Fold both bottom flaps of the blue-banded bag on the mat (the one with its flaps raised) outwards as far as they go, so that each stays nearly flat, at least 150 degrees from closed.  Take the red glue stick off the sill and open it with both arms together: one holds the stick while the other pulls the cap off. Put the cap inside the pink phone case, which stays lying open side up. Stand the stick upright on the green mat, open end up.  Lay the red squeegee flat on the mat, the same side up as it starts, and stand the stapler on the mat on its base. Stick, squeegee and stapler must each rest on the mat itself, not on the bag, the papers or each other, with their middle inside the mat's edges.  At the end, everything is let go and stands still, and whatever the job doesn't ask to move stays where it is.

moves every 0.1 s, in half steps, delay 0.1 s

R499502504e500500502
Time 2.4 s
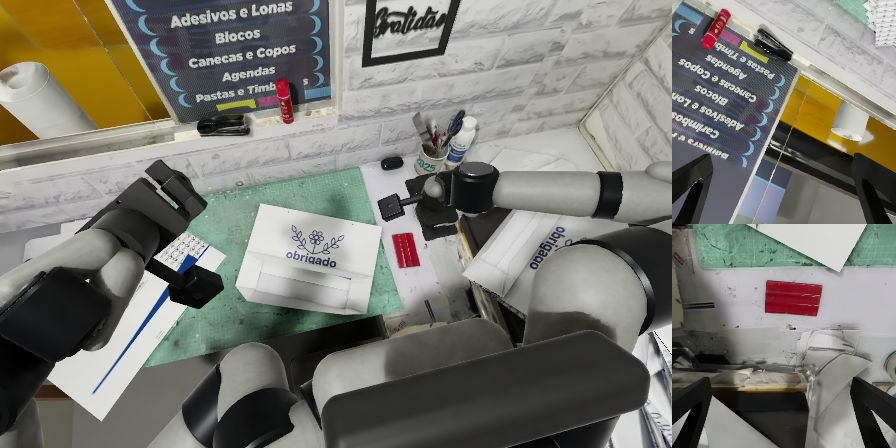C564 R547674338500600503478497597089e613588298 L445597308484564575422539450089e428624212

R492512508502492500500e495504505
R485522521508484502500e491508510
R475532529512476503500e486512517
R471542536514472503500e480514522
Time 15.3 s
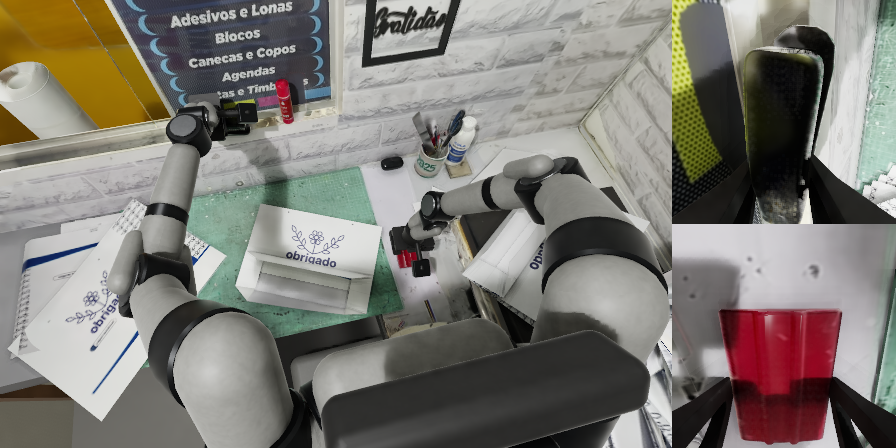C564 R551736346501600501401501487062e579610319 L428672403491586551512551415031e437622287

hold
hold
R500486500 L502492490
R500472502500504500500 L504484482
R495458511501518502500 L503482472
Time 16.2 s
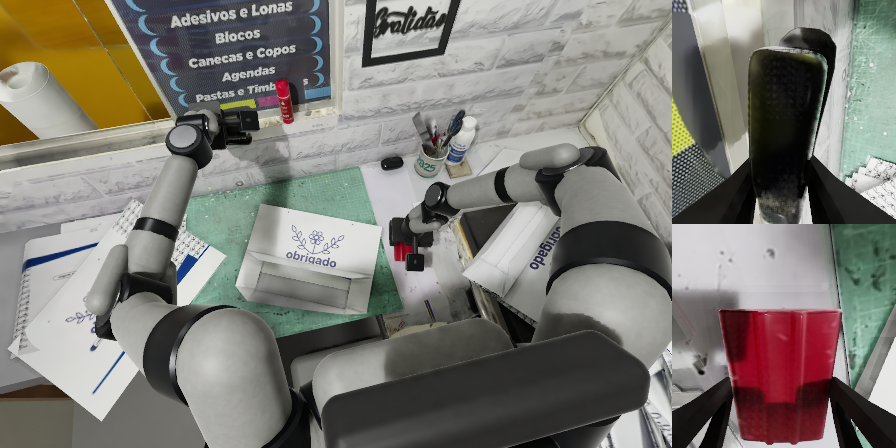C564 R548726347498600501400498506062e583602319 L430670394492587549513549414030e431622279

R482462531503536503500 L487510452494496499500
R474468533503538505500 L485524459496494499500
R470472538503538505500 L485530466496496499500
R467480537503538505500 L482544471496496499500
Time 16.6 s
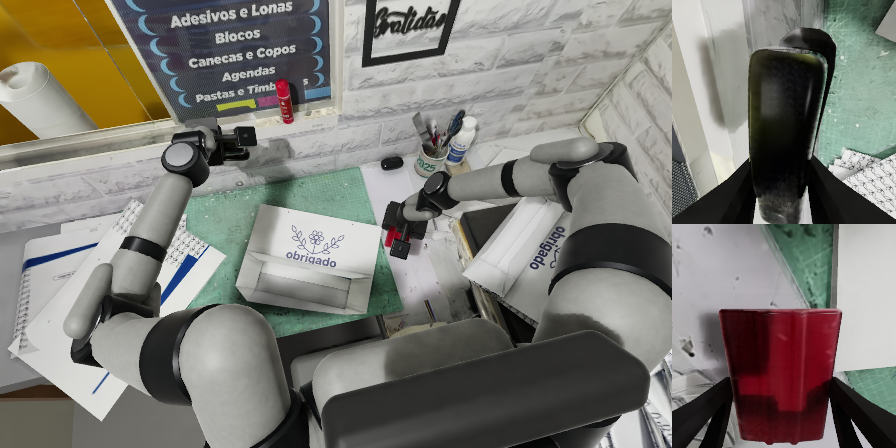C564 R543719353496600504405495531062e585599318 L429674384491589545515546412030e426623272

R463484536503538505500 L476550478496496499500
R460490530501536504500 L475554484
R455494524501534506500 L474554488496496499500
R453498524501534506500 L478554489
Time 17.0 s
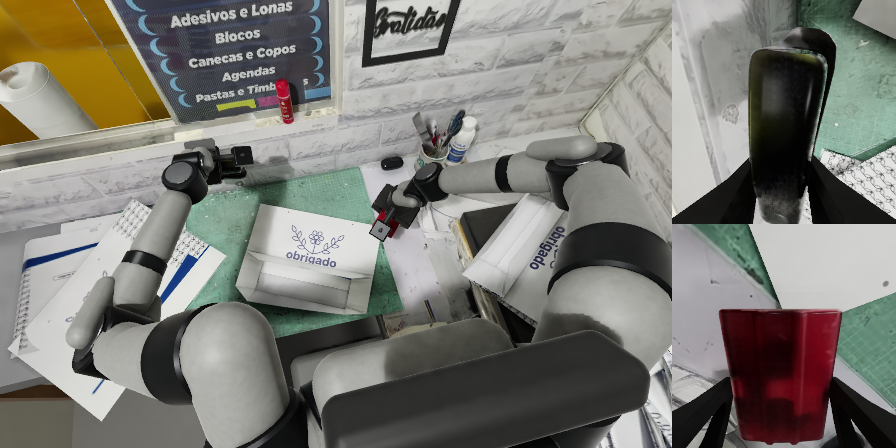C564 R535716363495599509419490558062e584601319 L424689377491591539519540410030e426626269

R455500526501536506500 L479550491498498500500
R451504525501536506500 L481548493498498500500
R453508524501536504500 L478546497500496500500
R452510522501536504500 L476546498500496500500
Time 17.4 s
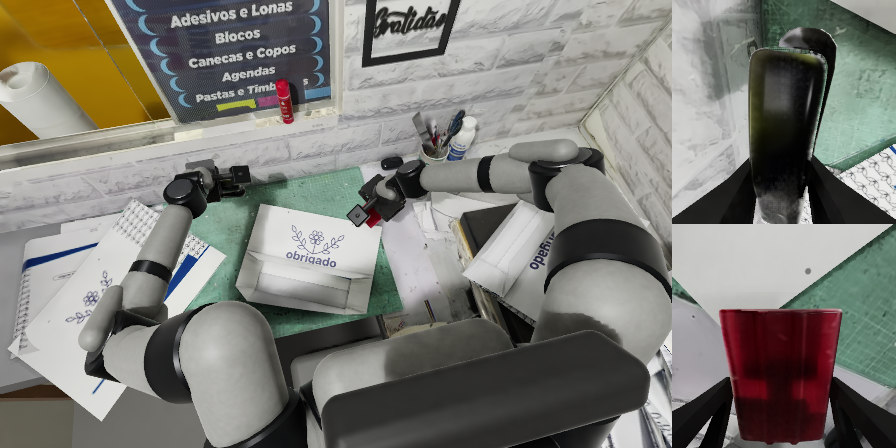C564 R527715368493599512435487575062e580605321 L421700374492593536520537409030e428630269

R450512521501536506500 L478546499498498500500
R452516522501536506500 L484546500498498500500
R458520521501536506500 L487542503500496500500
R463524518503536507500 L490538506
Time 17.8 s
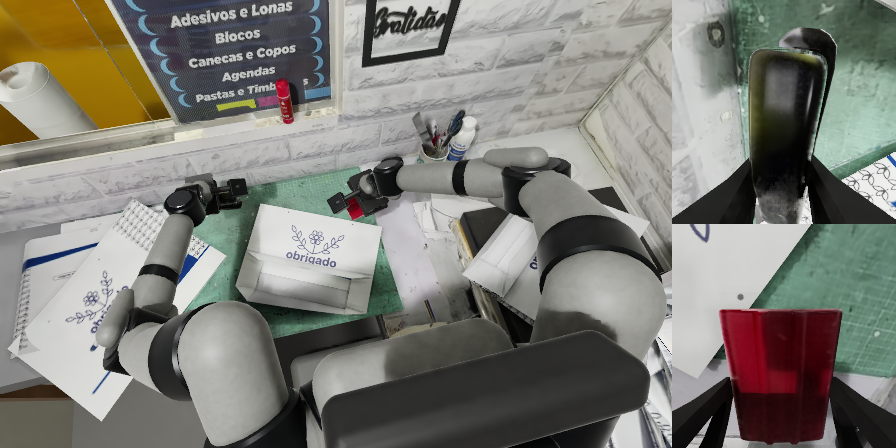C564 R518717373494599514457485589062e573612322 L417712371491594532523533408030e431634271

R469526517503536507500 L494538509500498500500
R476532515503534505500 L494538509498498500500
R483532512503532505500 L497532512500498498500
R487522503501520504500 L498508518
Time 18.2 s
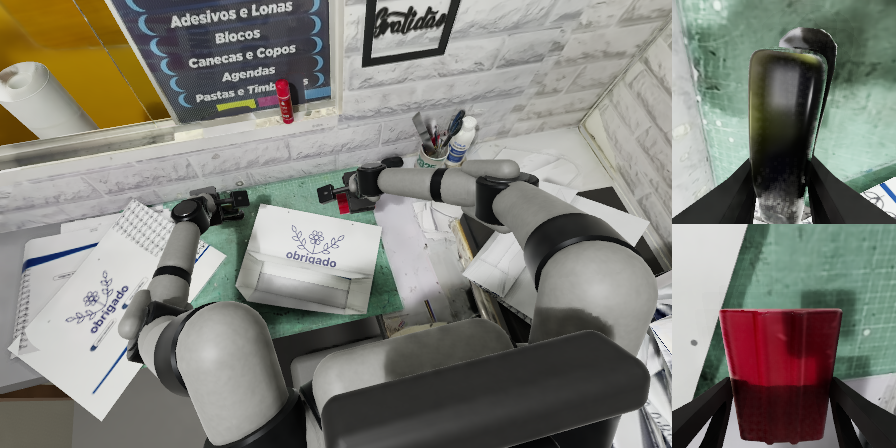C564 R513723378495598518484482597062e565620322 L416726368492596527525528408030e436637275

R491522504501518504500 L495500521
R493524513503522503500 L495502521503500503500
R493526511503522503500 L494508515
R491518502501512502500 L498498518
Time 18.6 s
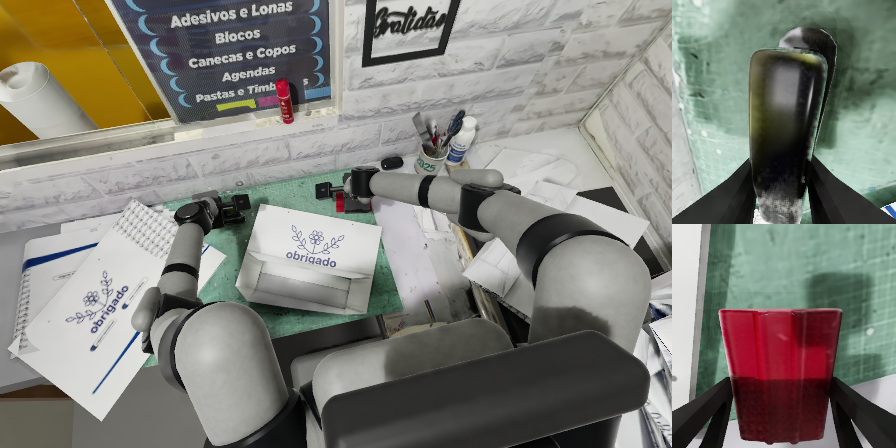C564 R512728379496598519498481598062e560625321 L416730368492596527525528407030e439639278

R493512503501506502500 L497490520506500499500
R500512508 L495490519
R501512506 L496494518
R497512503502502500500 L494494515
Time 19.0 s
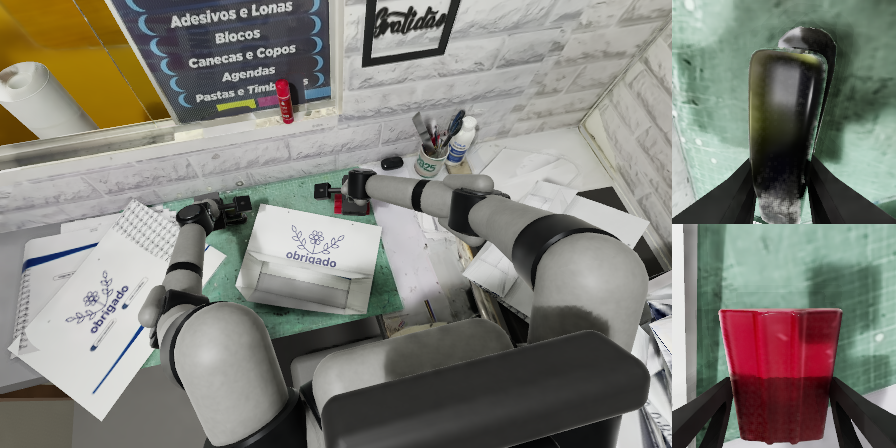C564 R512730379496598518501482598062e557627320 L416732368493596528526529408030e441639280

R497510505 L496494516
R496510507504502501500 L496494516
R497510505 L497496514
R497506503 L500496510
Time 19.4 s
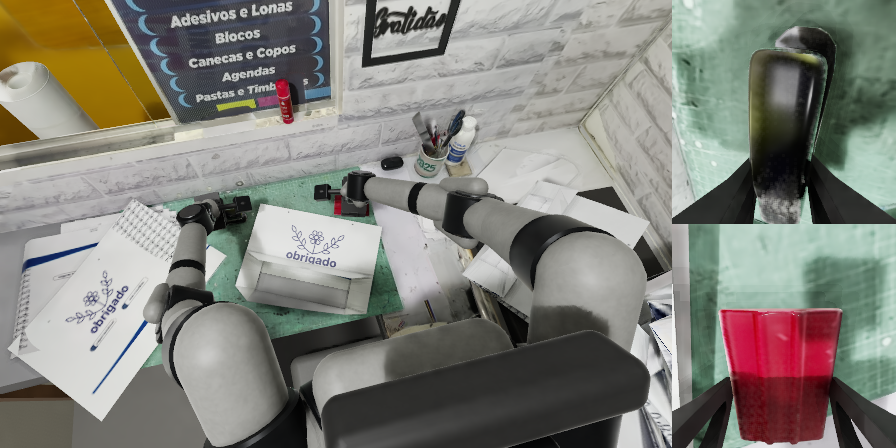C564 R512733380496598519503481598062e556628320 L415732370492595529525530408030e442639281

R497502503 L498494508
R499498506 L498492510
R501498506 L498490510
R501498506 L498492510
R501500506 L498492510
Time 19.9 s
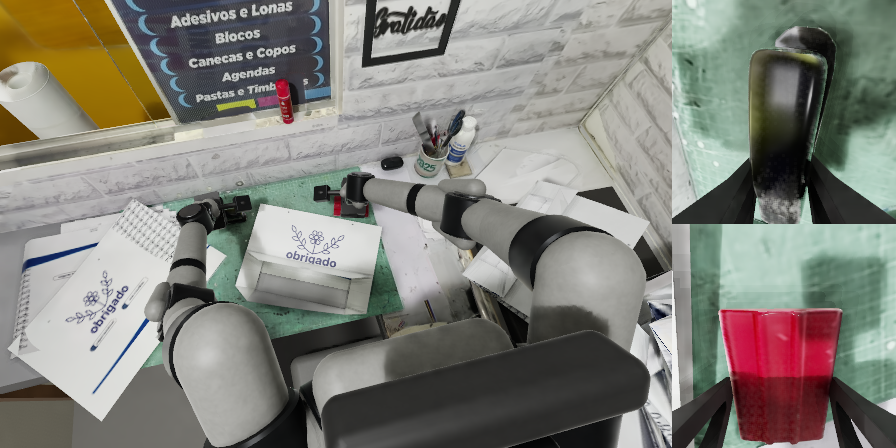C564 R511733380496598519503481598062e555629319 L415732370492595529525530408030e443639282

R501500504 L499494506
L499496504
L498496501
L498498501
